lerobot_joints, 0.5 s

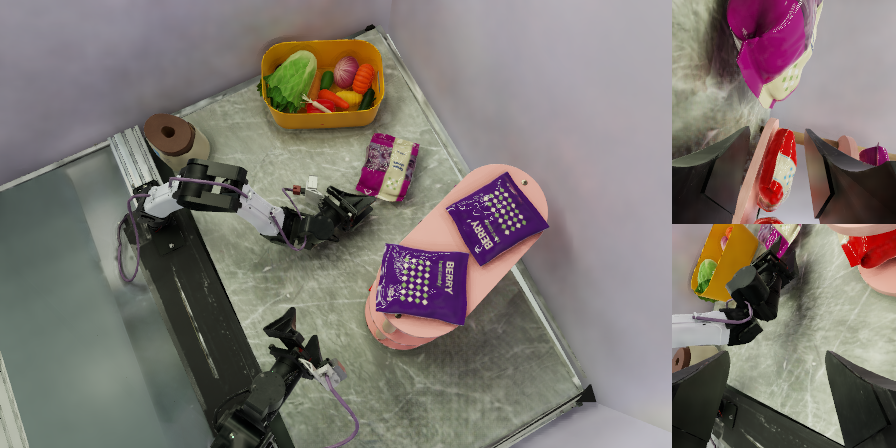R joints 29 35 38 -20 0 43, 218 -148 247, 82 48 -30, 19 -74 -65, 83. L joints -38 128 62 45 -53 -111, 491 81 63, 93 31 -22, 19 12 97, 48. Camera 220 -285 1372, 13 26 -96, 90 -45 0
{"right_j1.pos": 28.7, "right_j2.pos": 35.0, "right_j3.pos": 38.0, "right_j4.pos": -20.4, "right_j5.pos": -0.4, "right_j6.pos": 42.9, "right_grip.pos": 98, "left_j1.pos": -38.3, "left_j2.pos": 128.3, "left_j3.pos": 61.5, "left_j4.pos": 44.8, "left_j5.pos": -53.3, "left_j6.pos": -110.6, "left_grip.pos": 56}

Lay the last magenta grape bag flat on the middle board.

{"right_j1.pos": 28.7, "right_j2.pos": 35.0, "right_j3.pos": 38.0, "right_j4.pos": -20.4, "right_j5.pos": -0.4, "right_j6.pos": 42.9, "right_grip.pos": 100, "left_j1.pos": -30.4, "left_j2.pos": 133.8, "left_j3.pos": 63.1, "left_j4.pos": 49.6, "left_j5.pos": -44.4, "left_j6.pos": -103.2, "left_grip.pos": 47}
